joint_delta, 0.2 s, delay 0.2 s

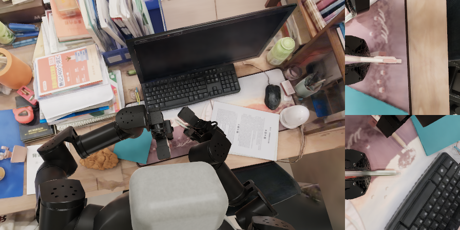R joints -8 -14 44 -115 47 77 65, 343 -31 16, 19 33 -93, 87 -49 0, 9. L joints -27 35 -58 -106 -44 -14 -86, 278 55 18, -14 -14 -98, -33 94 -8, 9. Camera 154 7 1118, 21 3 -98, 16 -99 0

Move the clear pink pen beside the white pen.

R466479537459527566551491 L475519488449532538473491
